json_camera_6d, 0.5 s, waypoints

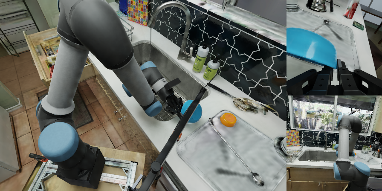R 181 95 747, 56 81 -15, -66 34 -67, 7. Camera 734, 0 -64 -77
{"arm": {"position": [0.181, 0.095, 0.747], "rotation": [0.494, -0.474, -0.729, -0.664, 0.336, -0.668], "gripper": 0.007}}

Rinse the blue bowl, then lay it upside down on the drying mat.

{"arm": {"position": [0.226, 0.206, 0.686], "rotation": [0.377, -0.464, -0.802, -0.872, 0.113, -0.476], "gripper": 0.000}}
